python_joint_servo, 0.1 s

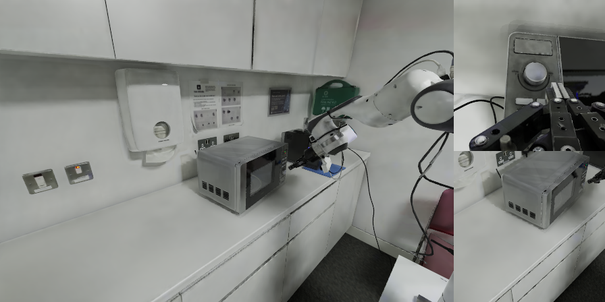R joints 6 11 -29 -120 76 147 -98, 650 -200 130, 69 21 -69, -29 96 0, 0. Camera 136 648 534, 75 -59 -31, -62 -78 -1
arm.servo_j([0.107, 0.199, -0.502, -2.100, 1.325, 2.564, -1.717])
arm.gripper.move(0.000)

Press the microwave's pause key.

arm.servo_j([0.107, 0.203, -0.500, -2.098, 1.328, 2.566, -1.717])
